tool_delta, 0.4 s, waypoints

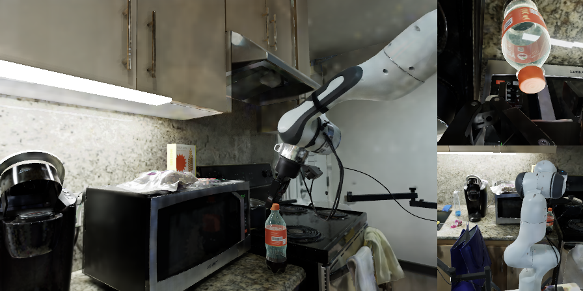R 178 155 838, -37 90 22, -50 0 -86, 67. Camera 375, 0 -6 100, 100 1 0

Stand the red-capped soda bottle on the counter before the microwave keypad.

R503500429501501500520
